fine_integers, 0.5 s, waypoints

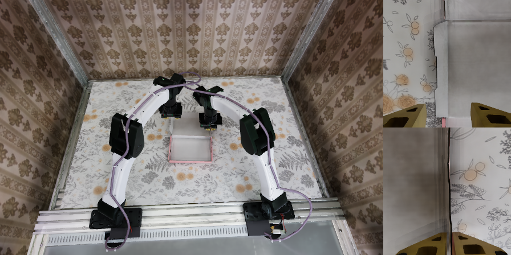R 383 -101 48, 0 -8 -100, -5 -100 8, 2. L 422 81 98, 12 -2 -99, -6 -100 1, 30. Camera -146 25 935, 52 -3 -86, -5 -100 1
38283,-10104,4785,30577,-806,61,161,42201,8089,9812,31228,-863,1835,2970

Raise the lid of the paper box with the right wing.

38176,-10185,4135,30509,-881,-206,0,42494,8568,10018,31332,-955,1910,3008
